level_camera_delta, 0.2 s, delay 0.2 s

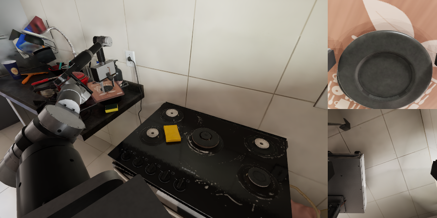R 569 519 -149, 2 100 3, 63 1 -77, 82. L -366 466 942, 2 100 3, -46 4 -88, 82. Base. Head 51 34. Camera 623, 0 56 83, 100 -1 0

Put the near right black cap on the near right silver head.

R500500500500500500500 L500503500500501501482 E500500
